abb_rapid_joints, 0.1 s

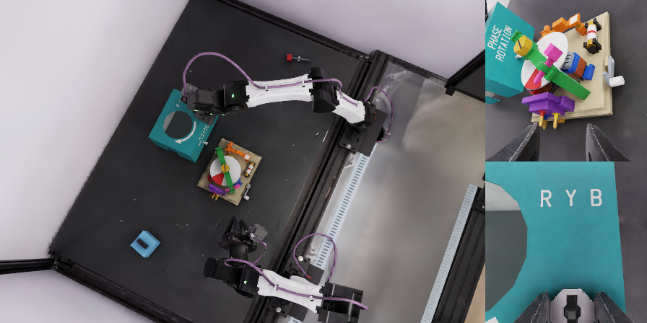R joints 29 130 121 -51 16 23, 513 -79 138, 55 -2 -83, 1 -100 3, 25. L joints 12 62 29 -27 60 101, 238 203 131, 41 -80 -43, -78 -7 -62, 27. Camera 192 275 1369, 9 -20 -98, -90 -43 0
T_ROB_R: MoveAbsJ [28.8,130.3,121.3,-51.1,16.1,23.1], vmax, fine, tool0;
T_ROB_R: g_MoveTo 25.0;
T_ROB_L: MoveAbsJ [12.0,62.4,28.6,-26.8,60.0,101.0], vmax, fine, tool0;
T_ROB_L: g_MoveTo 27.0;

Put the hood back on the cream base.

T_ROB_R: MoveAbsJ [29.5,130.1,127.5,-54.5,16.5,23.6], vmax, fine, tool0;
T_ROB_R: g_MoveTo 0.0;
T_ROB_L: g_MoveTo 26.3;
